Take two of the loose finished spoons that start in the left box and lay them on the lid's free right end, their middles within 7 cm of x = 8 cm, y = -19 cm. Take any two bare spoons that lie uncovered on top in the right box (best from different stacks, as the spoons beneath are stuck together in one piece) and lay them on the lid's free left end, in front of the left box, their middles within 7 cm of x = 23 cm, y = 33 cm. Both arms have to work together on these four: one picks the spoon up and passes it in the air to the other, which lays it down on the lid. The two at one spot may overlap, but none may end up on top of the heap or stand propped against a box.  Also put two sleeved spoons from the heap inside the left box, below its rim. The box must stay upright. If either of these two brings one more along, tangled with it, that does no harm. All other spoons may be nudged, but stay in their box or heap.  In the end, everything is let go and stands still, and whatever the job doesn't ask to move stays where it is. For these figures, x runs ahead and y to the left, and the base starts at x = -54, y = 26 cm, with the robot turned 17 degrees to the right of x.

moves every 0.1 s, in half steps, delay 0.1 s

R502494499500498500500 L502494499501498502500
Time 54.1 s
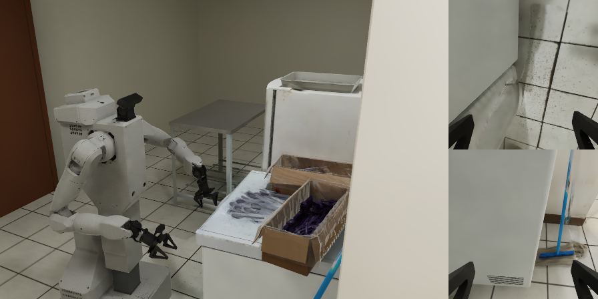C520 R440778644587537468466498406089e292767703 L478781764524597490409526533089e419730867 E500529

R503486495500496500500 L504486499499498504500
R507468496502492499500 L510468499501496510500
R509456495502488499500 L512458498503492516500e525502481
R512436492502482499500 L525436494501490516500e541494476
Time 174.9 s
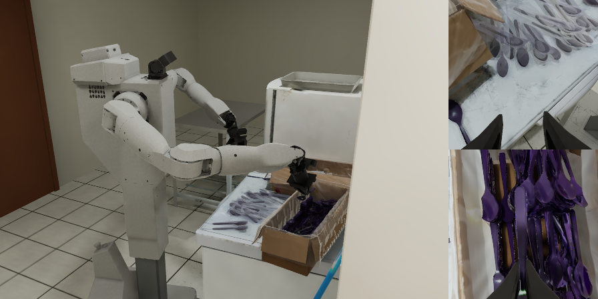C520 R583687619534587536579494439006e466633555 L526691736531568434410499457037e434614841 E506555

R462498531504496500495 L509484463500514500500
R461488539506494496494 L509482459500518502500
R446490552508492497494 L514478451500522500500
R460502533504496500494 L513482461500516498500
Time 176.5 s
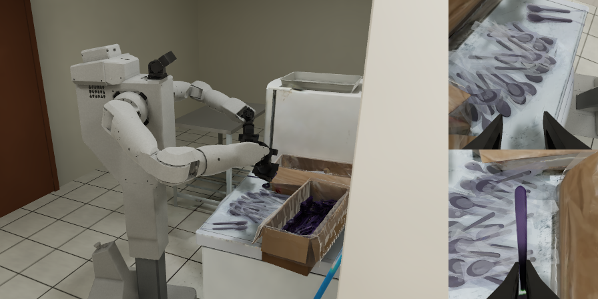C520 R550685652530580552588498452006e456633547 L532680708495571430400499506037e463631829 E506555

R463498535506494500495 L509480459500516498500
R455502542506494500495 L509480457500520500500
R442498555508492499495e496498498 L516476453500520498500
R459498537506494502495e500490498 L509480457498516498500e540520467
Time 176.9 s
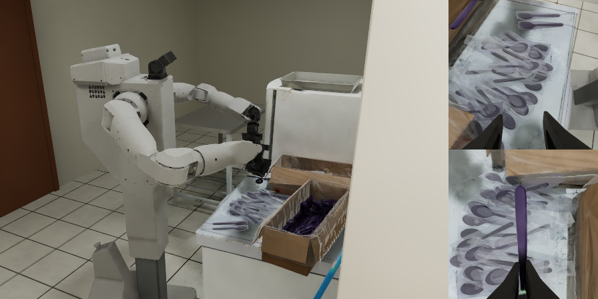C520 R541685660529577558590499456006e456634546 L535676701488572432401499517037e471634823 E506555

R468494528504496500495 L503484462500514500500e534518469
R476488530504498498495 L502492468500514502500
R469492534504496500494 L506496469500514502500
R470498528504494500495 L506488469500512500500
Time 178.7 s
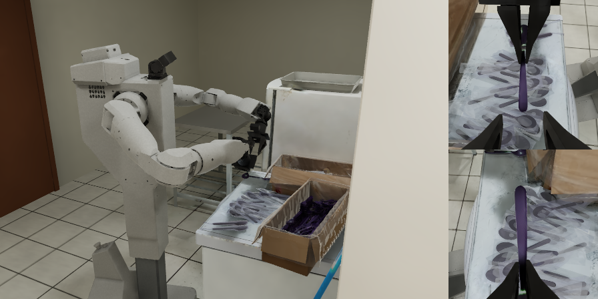C520 R529683671526574563592501461006e456634547 L536671689475573436407500535037e485638811 E506555

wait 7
L500502496
L498508494498500500500
L495524486496500500500
L493536481496500502500
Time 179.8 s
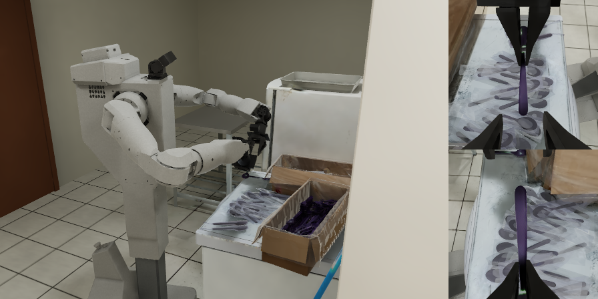C520 R529683672526574563592501461006e456634547 L536673688476572435407501536037e485639811 E506555

L491528485
L493522484496500502492
L497518486496498500492
L497520488498498502495
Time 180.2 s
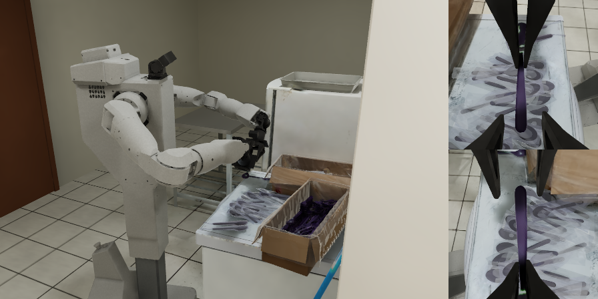C520 R529683672526574563592501461006e456634547 L535679685475570434407500536029e485642809 E506555

L495516488
L497512488
L495510490498500500500
L495510490
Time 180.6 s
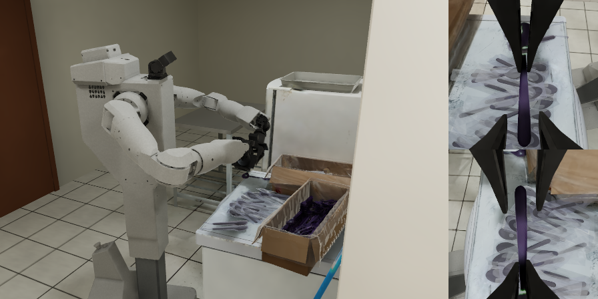C520 R529683672526574563592501461006e456634547 L534682683474570433407500536029e486643808 E506555

L497510492
L498506494
L500502494
L500502494
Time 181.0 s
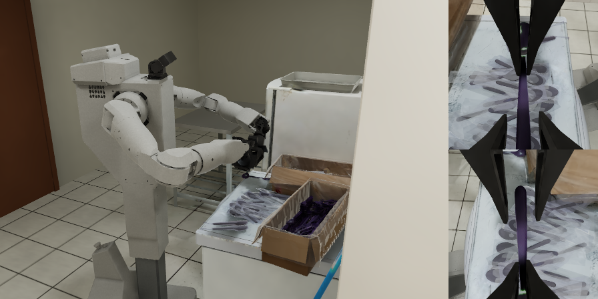C520 R529683672526574563592501461006e456634547 L533684682474569433407500536029e486644807 E506555

L500502496498498500472
L500502498498500500472
L498500502500500500486
R498496502 L500496502500500500491
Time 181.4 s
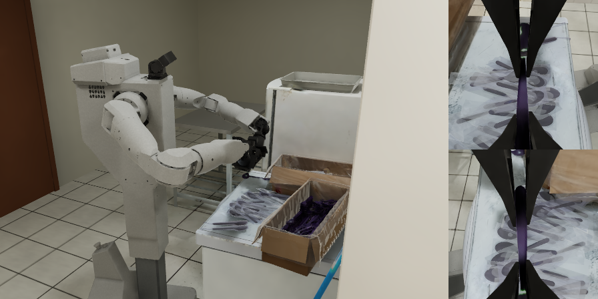C520 R530684671526574562592500461006e456634547 L533684681474569432407500536010e486645807 E506555

R498496502 L500496502500500500491
R498496502 L502498502500498500491
R498496502
R498496502
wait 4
R498496502
hold
hold
R500496500 L500496500
R500496500
R500496500
R500496500
R500496500502500500517 L500496500
R500496502502500500517
R500496500500500500513
R504502494 L498496502
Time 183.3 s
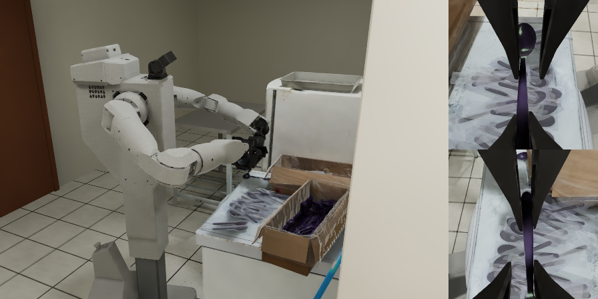C520 R529683672525573564592501462021e456635547 L534684681475569432406501535010e486645807 E506555

R504502494 L498496500
R504500496 L498494500
R502498496 L498496500
R502498498500500500513 L500496500
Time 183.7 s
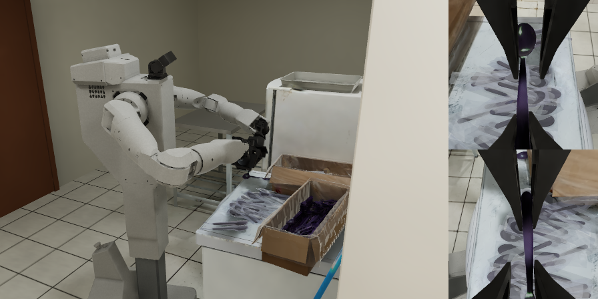C520 R529683672525573563592501462021e456635547 L534684681475569432406501535010e486645807 E506555

R502498498500500500513 L500496500
R500496500500500500507
L500496500
hold
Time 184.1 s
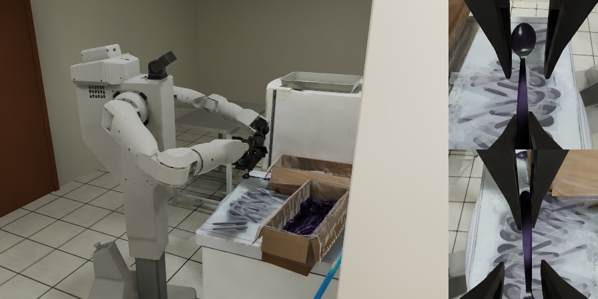C520 R529683672525573563592501462033e456634547 L534684681475569432406500535010e485645807 E506555

hold
R498492494500500500505
R497486490500500500505
R493474481 L495498510500496500491
R487462467 L490500521500490500491
R492462469 L479508546500480500491
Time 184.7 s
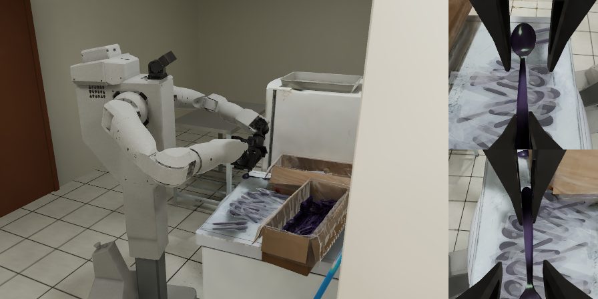C520 R527680669525573563593502462037e454633545 L532685682477569432406501533010e483644810 E506555

R496472474 L473512566500472502491
R495486486 L476512558502480502491
R493492492 L479514560502478502491
R494492496 L477510560500472500491
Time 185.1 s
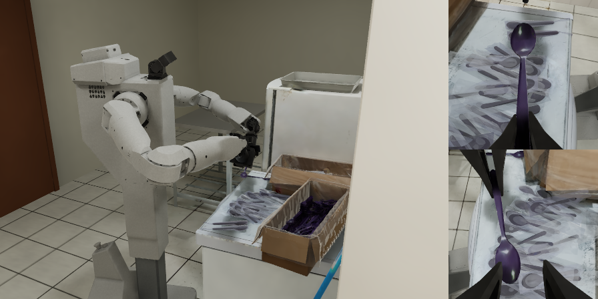C520 R527677665526573563592501461037e450631542 L529687692488569429401501517010e472641820 E506555

R496492496 L468506557498478502491
R496492494e498482496 L471516568502476502491
R497492492e496482494 L475514568500472500491
R500488494 L468510557500478502491
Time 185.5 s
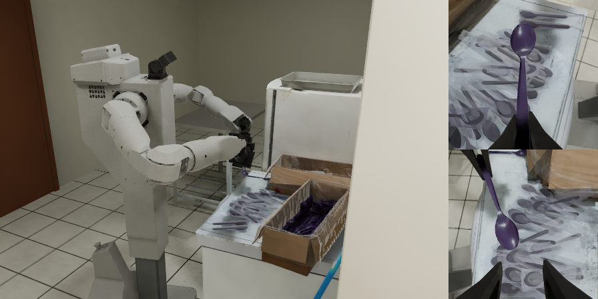C520 R526677664525574563592501461037e450630541 L523689703501568427400500499010e460635829 E506555

R500488496 L473510564502476502491
R498490494 L473510566500472500491
R498492494 L470508557500476500491
R498490494 L471516565502474502491
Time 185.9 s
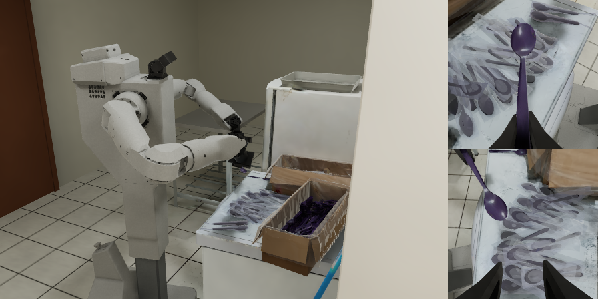C520 R526676663525574563592501461037e449629541 L518691714513568428402500482010e448625836 E506555

R498490494 L475514568500470500491
R498492496 L474510554500478500491
R498492494 L485520561502474502491
R497490492 L497526564500466500491
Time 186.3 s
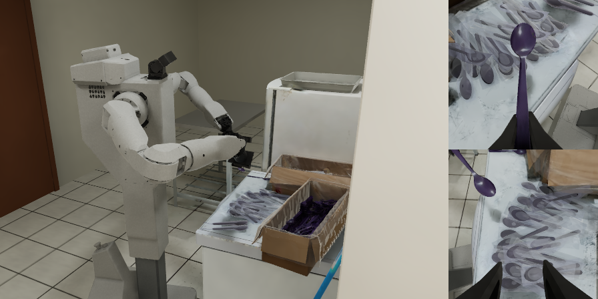C520 R525676662525574563592502461037e448628540 L515694726527568432407501464010e437616841 E506555

R498490494 L498520546500476500491
R498492494 L496528548500476502491
R498490494 L512530553498468498491
R498490496 L507526544500476500491
